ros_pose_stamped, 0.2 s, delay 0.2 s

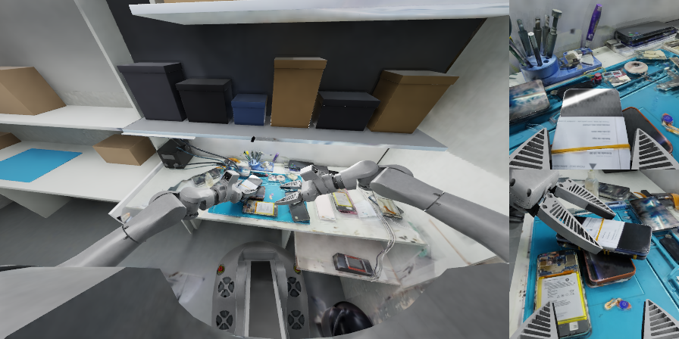R 315 -96 56, 26 73 -63, 94 -34 0, 90. L 381 61 40, 68 -49 -55, -62 -79 -6, 86. Base. Camera -108 25 590, 75 0 -66, 0 -100 -1
right_pose: {position: {x: 0.3150, y: -0.0962, z: 0.0559}, orientation: {x: -0.739, y: -0.518, z: -0.353, w: 0.248}}
right_gripper: {position: 0.0897}
left_pose: {position: {x: 0.3812, y: 0.0608, z: 0.0404}, orientation: {x: 0.828, y: -0.301, z: 0.456, w: 0.128}}
left_gripper: {position: 0.0862}
base: {forward: 0.0000, left: 0.0000, turn_left: 0.000}

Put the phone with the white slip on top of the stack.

right_pose: {position: {x: 0.3150, y: -0.0962, z: 0.0559}, orientation: {x: -0.739, y: -0.518, z: -0.352, w: 0.248}}
right_gripper: {position: 0.0908}
left_pose: {position: {x: 0.3622, y: 0.0815, z: 0.0850}, orientation: {x: 0.823, y: -0.300, z: 0.466, w: 0.124}}
left_gripper: {position: 0.0875}
